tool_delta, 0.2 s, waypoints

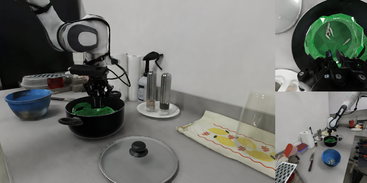R -160 262 678, -2 100 1, -96 -2 27, 20. Camera 368, 1 29 96, 100 -2 0

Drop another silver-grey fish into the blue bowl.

R506498503502500473501
